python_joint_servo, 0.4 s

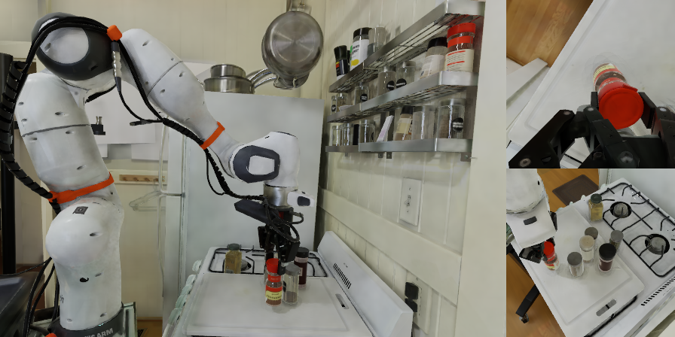R joints -3 -16 -5 -148 -1 131 -18, 417 -56 165, 0 1 -100, -17 99 1, 45. Camera 75 -609 467, 43 90 -7, 90 -42 5
arm.servo_j([-0.058, -0.287, -0.080, -2.580, -0.012, 2.285, -0.314])
arm.gripper.move(0.045)

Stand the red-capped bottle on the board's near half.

arm.servo_j([-0.010, -0.490, 0.008, -2.730, 0.016, 2.232, -0.186])
arm.gripper.move(0.005)
